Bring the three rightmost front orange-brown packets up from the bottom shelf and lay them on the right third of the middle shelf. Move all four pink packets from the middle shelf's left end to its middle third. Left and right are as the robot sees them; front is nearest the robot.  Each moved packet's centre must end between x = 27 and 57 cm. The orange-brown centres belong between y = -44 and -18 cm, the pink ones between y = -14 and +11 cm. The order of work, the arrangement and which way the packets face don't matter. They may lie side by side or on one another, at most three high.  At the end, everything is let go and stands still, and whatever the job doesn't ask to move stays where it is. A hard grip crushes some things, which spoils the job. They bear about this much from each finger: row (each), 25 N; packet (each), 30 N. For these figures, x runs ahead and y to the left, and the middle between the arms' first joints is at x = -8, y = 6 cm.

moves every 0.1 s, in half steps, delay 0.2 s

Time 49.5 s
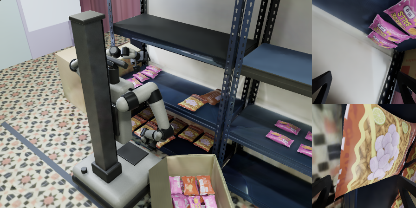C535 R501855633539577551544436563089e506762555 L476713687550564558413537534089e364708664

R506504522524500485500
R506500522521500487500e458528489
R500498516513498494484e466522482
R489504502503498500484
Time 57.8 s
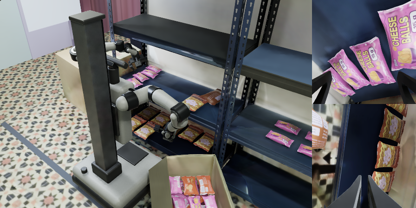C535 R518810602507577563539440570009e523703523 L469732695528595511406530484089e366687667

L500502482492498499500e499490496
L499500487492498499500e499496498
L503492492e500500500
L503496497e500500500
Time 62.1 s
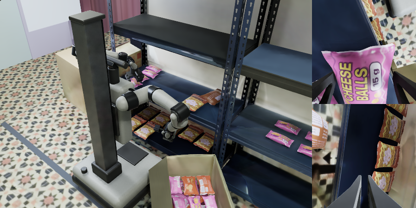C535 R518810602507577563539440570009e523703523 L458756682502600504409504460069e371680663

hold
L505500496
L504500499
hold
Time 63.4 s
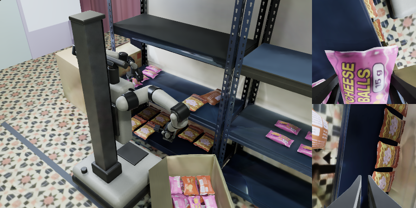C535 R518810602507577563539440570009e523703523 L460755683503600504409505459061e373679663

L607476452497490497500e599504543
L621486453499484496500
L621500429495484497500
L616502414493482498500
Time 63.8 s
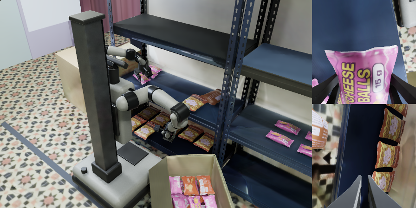C535 R518810602507577563539440570009e523703523 L474746679506600506413508452061e384678668

L590520421493486501500
L570536434493492501500
L540544460496496501500
L523546480
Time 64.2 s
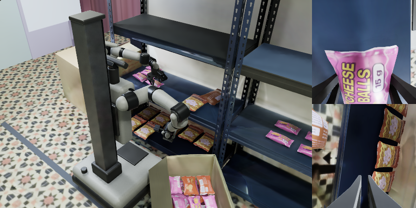C535 R518810602507577563539440570009e523703523 L498749663507600502420507440061e411685674

L508528493500498500517
L500512503500496500517
L500500503502498499511
hold
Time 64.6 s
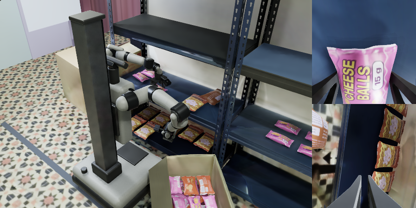C535 R518810602507577563539440570009e523703523 L502756659506600499421505439071e418690675

hold
L501498504
L501498504
hold
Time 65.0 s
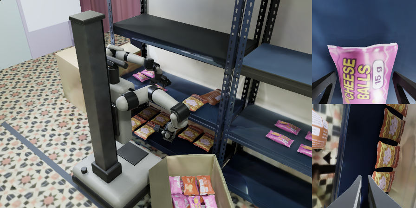C535 R518810602507577563539440570009e523703523 L502756660506600500422505438077e418690675

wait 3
L497476500
L496452501
L485442513501502502511
L477444528506502500511
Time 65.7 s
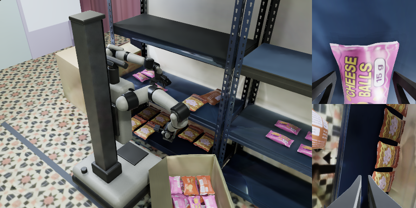C535 R518810602507577563539440570009e523703523 L502754660506600501422506438077e417689675

L454470556510502502507
L440484577511502501500
L427492599511500504500
L419500605511500506500
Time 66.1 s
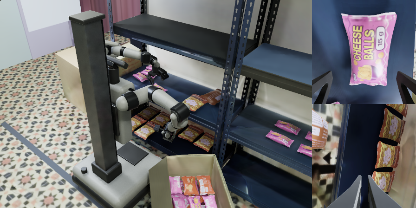C535 R518810602507577563539440570009e523703523 L497744668508599507421510440088e409682673

L416504605508500509500
L416506605505500512500
L422510600503498513500
L428512587501498513500
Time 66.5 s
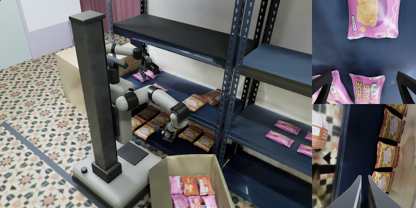C535 R518810602507577563539440570009e523703523 L482744688505599514419512443088e394679671

L445512559498500510500
L459508544498500507500
L480504520
L490504506
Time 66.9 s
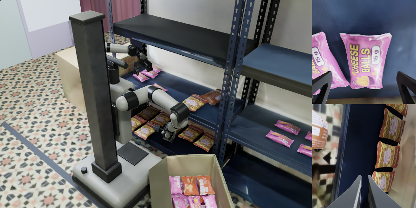C535 R518810602507577563539440570009e523703523 L470745704498599515418507443088e387678669

L496502498
L496502498
L496502498
L496502498
L496502498
hold
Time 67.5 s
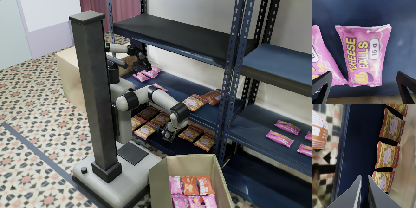C535 R518810602507577563539440570009e523703523 L469746706497599515418506443088e386678669

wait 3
L500506500
L500512503
L503514503
L503514503500498500500
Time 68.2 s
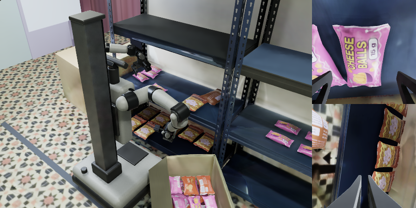C535 R518810602507577563539440570009e523703523 L468746705496599514418505443088e386679669

L504514505
L505516506
L505518503
L504516505
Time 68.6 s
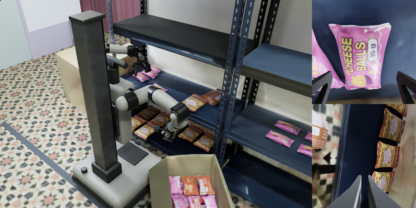C535 R518810602507577563539440570009e523703523 L468749706495599514419504442088e386680669

L505516503
L505516506
L505518503502498499500
L504516505
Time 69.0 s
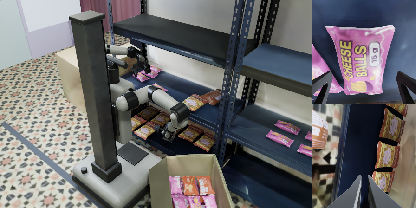C535 R518810602507577563539440570009e523703523 L468752707495599514419504442088e387681670

L505516503
L505514503
L505512503502498499472
L505510503502498499472
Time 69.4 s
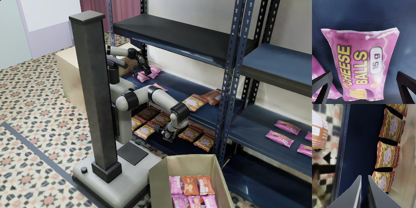C535 R518810602507577563539440570009e523703523 L468754707495599514419504442088e387682671

L505506503503500497484
L504504502
L504502502
L504502502
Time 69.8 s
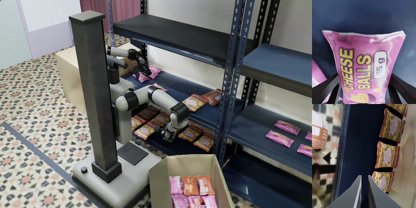C535 R518810602507577563539440570009e523703523 L468756707495599514419505441061e388682671

L504502502
hold
hold
hold
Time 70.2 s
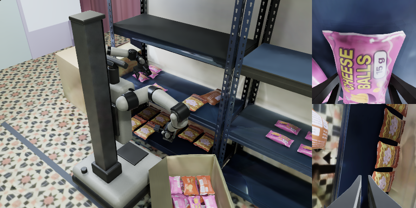C535 R518810602507577563539440570009e523703523 L468756707496599515419505441061e388683671

L502500499500500500495
L502498499500500500495
L509478495500500500495
L518454490500500500507
L540442476500496497500
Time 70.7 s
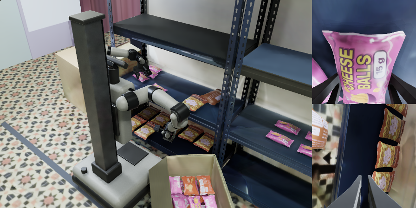C535 R518810602507577563539440570009e523703523 L468756707496599515419506441060e388682671

L559440464502494496500
L587460445502492493500
L604480430501490492500
L613492422496492495500
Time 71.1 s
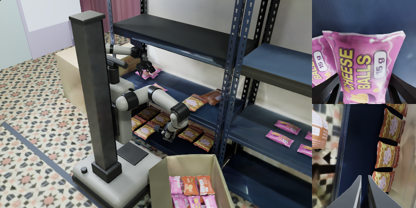C535 R518810602507577563539440570009e523703523 L474748705496599517422507438060e392680671

L613496425493490498500
L608498432492488499500
L606502433492490499500
L583520446493494501500e592506475
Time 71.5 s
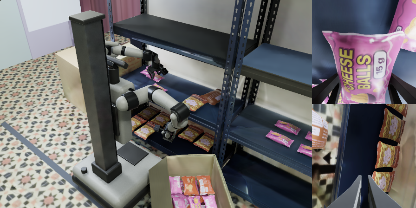C535 R518810602507577563539440570009e523703523 L495747692498599515428509431060e411683674

L561534457493498501500e571508478
L536538474
L517540486
L503526495498498501518
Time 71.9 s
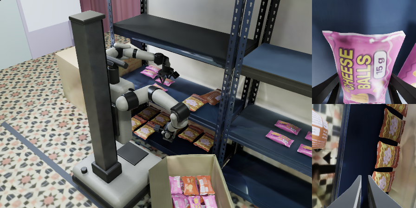C535 R518810602507577563539440570009e523703523 L514751681498599511431507428060e431686670

L500508500498498501518
L503496500500500500511
L503496500
L501494502
